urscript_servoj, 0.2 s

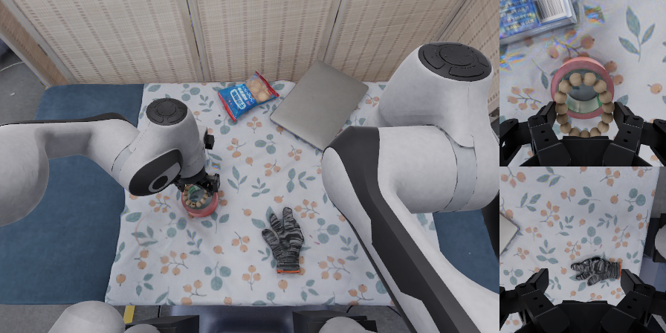R joints 1 -40 0 -154 0 112 44, 325 -242 300, -3 1 -100, -100 -4 3, 85. L joints 70 20 -86 -148 31 139 -75, 391 110 104, -9 2 -100, -21 -98 0, 67. Camera 120 -34 868, 40 0 -92, -3 -100 -1
servoj([0.0157, -0.6935, -0.0010, -2.6825, 0.0070, 1.9579, 0.7668]) # right
rq_move(0) # right
servoj([1.2248, 0.3533, -1.4973, -2.5779, 0.5469, 2.4333, -1.3021]) # left
rq_move(55) # left

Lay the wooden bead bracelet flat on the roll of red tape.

servoj([1.1589, 0.3572, -1.4260, -2.5702, 0.5584, 2.4475, -1.3070]) # left
rq_move(174) # left
